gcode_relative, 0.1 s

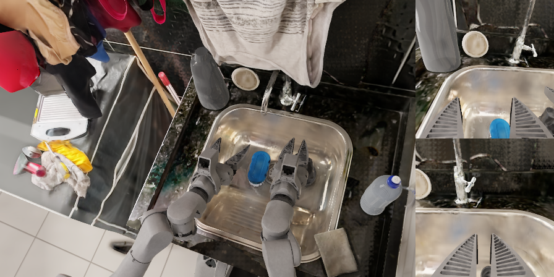R 604 -68 190, 91 4 -41, 4 -100 0, 24. L 530 123 226, 87 -5 -50, -1 -100 8, 91. Camera 167 -145 1197, 33 33 -88, 34 -92 -21

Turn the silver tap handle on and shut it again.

T1 G91 G1 X10.6 Y5.8 Z18.6 A0.1 B-1.0 C1.7 S2.4
T2 G91 G1 X0.0 Y0.0 Z0.0 A0.0 B0.0 C0.0 S92.7
